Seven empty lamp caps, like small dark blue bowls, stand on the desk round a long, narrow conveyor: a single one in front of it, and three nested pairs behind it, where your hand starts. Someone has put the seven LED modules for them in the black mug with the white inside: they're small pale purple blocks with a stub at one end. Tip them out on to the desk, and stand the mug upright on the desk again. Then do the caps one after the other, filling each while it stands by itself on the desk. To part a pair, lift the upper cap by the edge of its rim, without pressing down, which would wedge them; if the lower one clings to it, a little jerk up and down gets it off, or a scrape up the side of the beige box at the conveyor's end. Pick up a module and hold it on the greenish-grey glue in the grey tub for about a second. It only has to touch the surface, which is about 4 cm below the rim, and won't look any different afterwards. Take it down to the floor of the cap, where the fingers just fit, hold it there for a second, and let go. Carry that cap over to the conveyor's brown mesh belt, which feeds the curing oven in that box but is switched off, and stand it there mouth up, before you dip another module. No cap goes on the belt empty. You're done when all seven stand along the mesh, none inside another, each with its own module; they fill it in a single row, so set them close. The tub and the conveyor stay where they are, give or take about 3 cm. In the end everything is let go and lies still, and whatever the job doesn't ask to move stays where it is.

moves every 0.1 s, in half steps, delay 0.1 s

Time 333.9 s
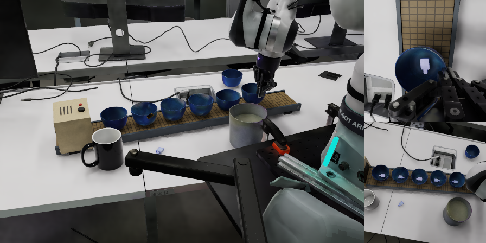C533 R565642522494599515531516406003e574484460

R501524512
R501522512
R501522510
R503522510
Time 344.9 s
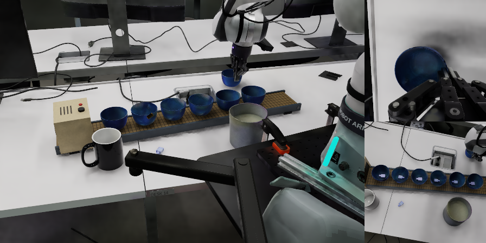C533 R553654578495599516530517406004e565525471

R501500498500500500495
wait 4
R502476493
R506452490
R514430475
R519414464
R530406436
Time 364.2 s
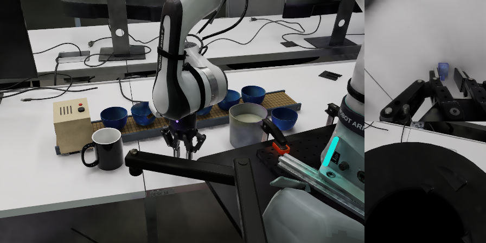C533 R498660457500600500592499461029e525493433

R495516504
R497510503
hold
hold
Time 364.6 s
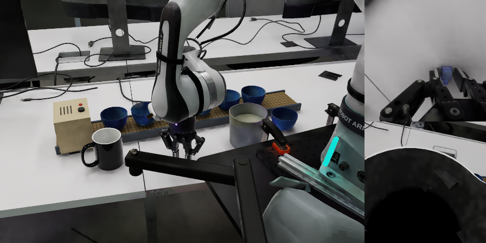C533 R498663458500600500592500461029e524496434

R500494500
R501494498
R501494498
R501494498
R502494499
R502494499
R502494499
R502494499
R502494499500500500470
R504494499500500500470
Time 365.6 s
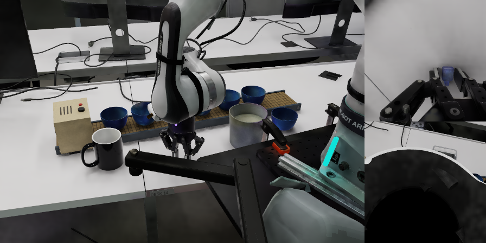C533 R497663458500600500592500462029e524496434

R503496497500500500473
R505496496500500500483
R505498496500500500484
R503498497500500500484
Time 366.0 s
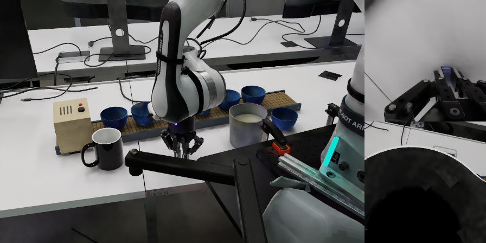C533 R497663458500600500592500462016e524496434

hold
hold
hold
hold
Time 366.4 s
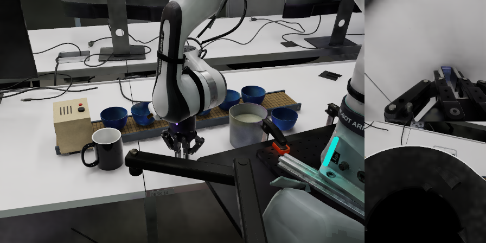C533 R498662458500600500592500462016e524496434

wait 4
R501474502
R502448501500502500490
R522424512500510500490
R543410521499516498490
R577402536497524497490
R603398548497528497490
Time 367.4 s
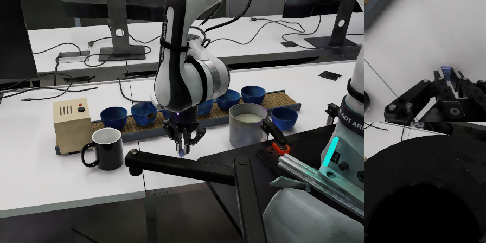C533 R500654460499600502591502459016e529488433

R617400554495532497490
R624404556495534497490
R611418548495530497490
R597430541496524499490
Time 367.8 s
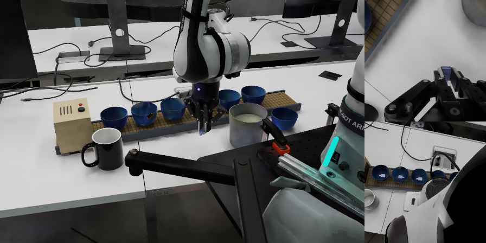C533 R516641470500600502583501445016e540476435

R584442532496520499490
R557460519496514499490
R557468523496514499490
R560472529496514501490
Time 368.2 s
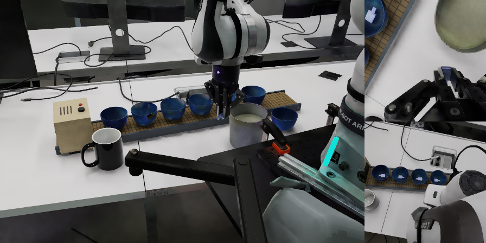C533 R529633476500600502577501436016e550469435

R571472536496516501490
R579480544496518501490
R581486546496518501490
R570502541496516501490
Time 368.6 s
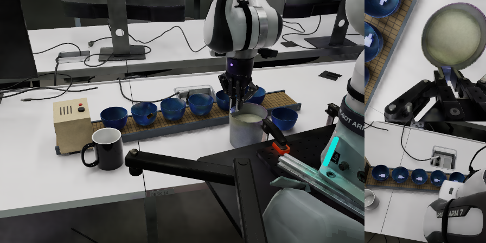C533 R539630482500600502571501430016e556467436

R557516534496514501490
R538538525496514501490
R524556520496512501490
R509554516496508501490
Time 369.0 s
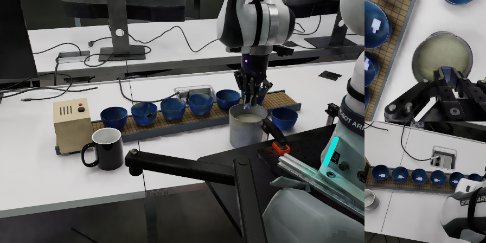C533 R550631486500600501565501424016e561467440

R499560519
R491560521500504500490
R490560522
R491556519
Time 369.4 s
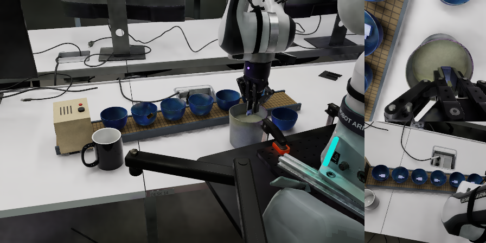C533 R551636486500600499563499422016e561471445

R491550519
R493546519
R493542521500504500490
R495540520
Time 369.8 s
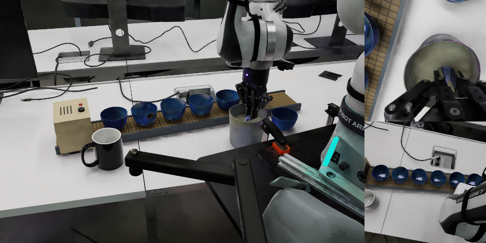C533 R551642486500600499562499422016e560475449

R495540520
R495536518
R494530516
R492524517
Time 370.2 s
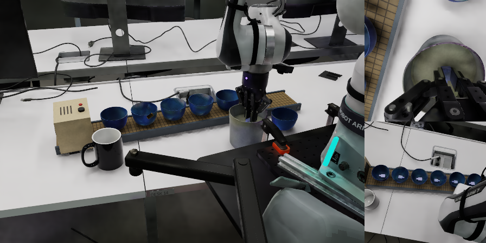C533 R551644486501600499562499421016e560478451

R492520517
R492518517
R494518516
R496516514
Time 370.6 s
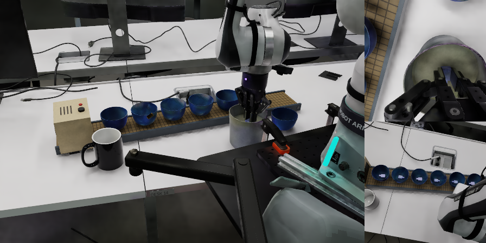C533 R551645487500600499561499421016e560479451

R498514509
R499508504
R499508502
R499508502
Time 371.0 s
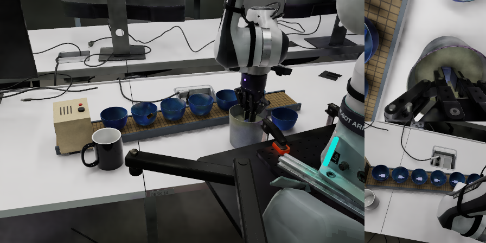C533 R550646488500600500561500421016e559480452

R499508502
R499508502
R499508502
R499508502
R500508500
R500508500
R500508500
R500504500
R500502500
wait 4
R500462500
R500422500
R507408502500504500490
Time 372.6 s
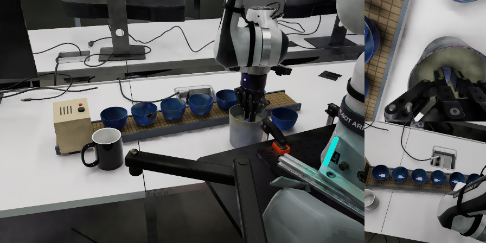C533 R550646489500600500561500421016e559479452

R511400501498508501490
R529406498498512501490
R546418495498516501490
R569436501496520501490
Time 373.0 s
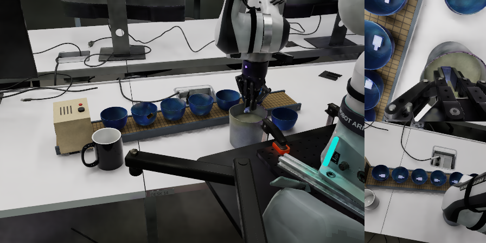C533 R551638493500600501560501420016e560474447

R581450506496524501490
R569460503496520501490
R573472506496520501490
R572482511495520504490
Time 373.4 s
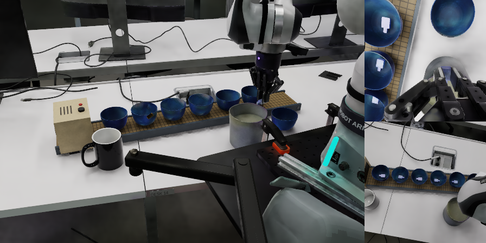C533 R563633498501600502552501415016e565470446

R566486514495518504490
R569502524495520504490
R568514527497518503490
R554520522497516503490
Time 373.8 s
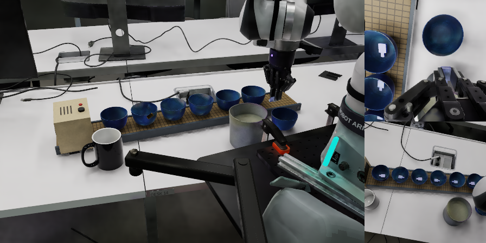C533 R572633501501600501544501410016e570470448

R544528515497514503490
R529532513497512503490
R520530511497510503490
R513522509499508502490
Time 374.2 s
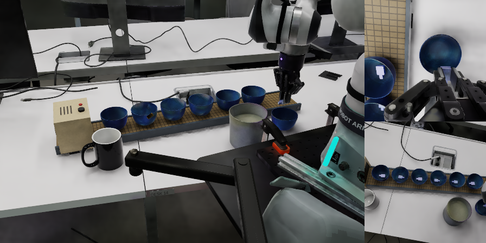C533 R582638504501600500537500407016e574475453

R508518506499506502490
R504514505501506502490
R503510503501506502490
R503510503501506502490
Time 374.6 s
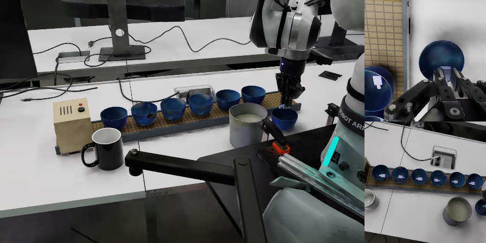C533 R583643505501600499534499406016e575479457

R503508503502506501490
R503508503502506501490
R503508503
hold
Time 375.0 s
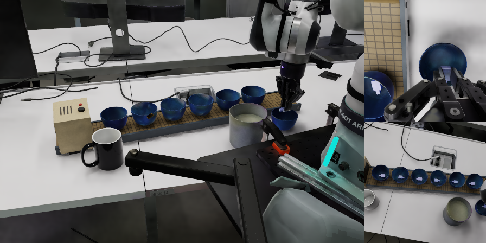C533 R584645505500600499532499405016e576481458

R501496502
R498490501
R498488501
R498486501
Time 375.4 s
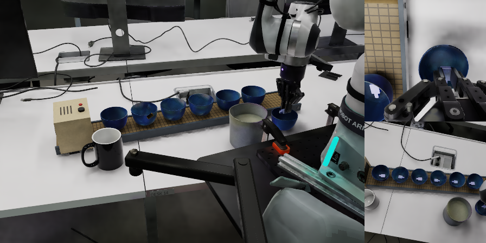C533 R584647506501600499532499405016e576483459

R498486501
R500486500
R499486498
R499486498
R497488497
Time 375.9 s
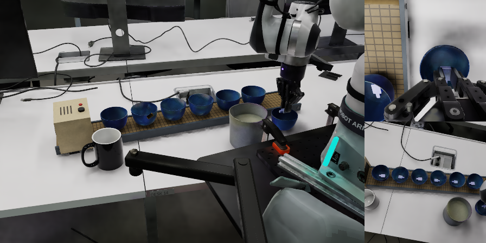C533 R584647506500600500531500405016e576483459

R498490494
R497494490
R499496488
R499498490
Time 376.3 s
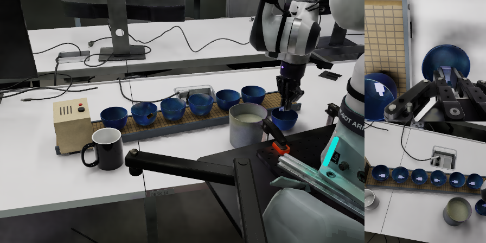C533 R584646507500600501531501405016e577482459

R500500494
hold
hold
hold
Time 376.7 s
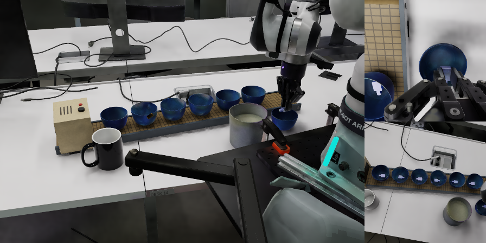C533 R584646505500600500531500405016e577482459

hold
R503528503
R505548505
R506560507
R507570510
R507572517
R505570519
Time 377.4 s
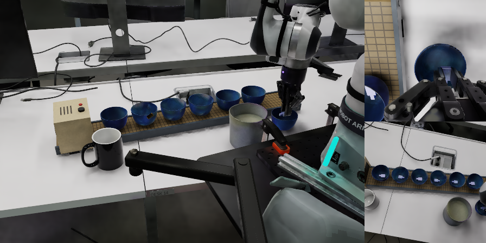C533 R584650504499600499530499405016e578485461

R505562519
R505556519
R505550519
R505546519
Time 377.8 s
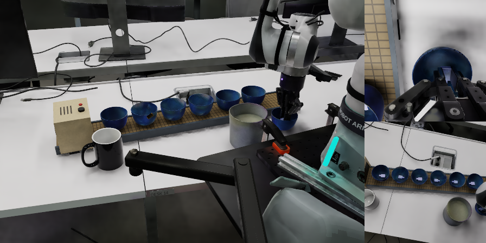C533 R584656504499600498529499404016e579490464

R505544517
R505544517
R504538515
R504534515
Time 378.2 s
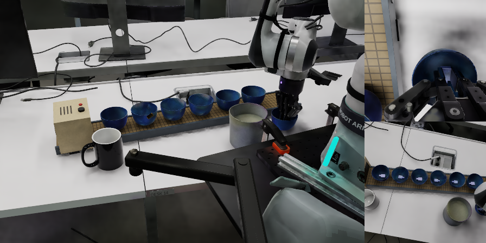C533 R584659504499600499529499404016e579492465

R504528515
R504526515
R504524515
R506524515
